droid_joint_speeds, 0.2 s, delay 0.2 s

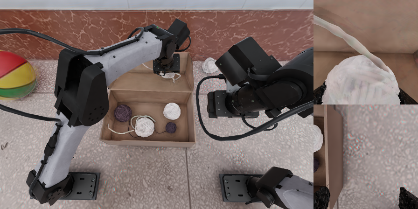R joints 35 75 63 -66 8 34, 220 -184 189, 24 0 -97, 0 -100 0, 71. L joints -39 143 126 -51 -8 -37, 455 -34 78, 36 -12 -93, -4 -99 11, 59. Camera 50 5 588, 42 1 -91, 1 -100 -1

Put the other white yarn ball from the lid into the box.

[-0.01, 0.00, 0.00, -0.01, -0.02, -0.01, 0.25, -0.07, -0.59, -0.80, 0.15, -0.01, 0.17, 0.42]
